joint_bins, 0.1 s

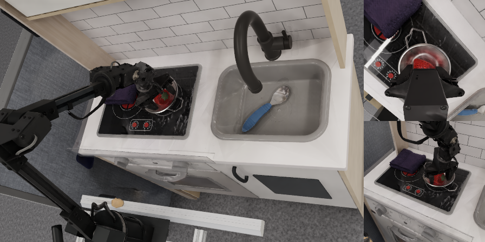R joints -5 20 26 16 37 -65, 330 5 94, 14 15 -98, 73 -69 0, 49. Camera 11 -500 764, 31 52 -80, 21 -86 -47

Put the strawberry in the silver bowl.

127 121 128 126 136 130 225
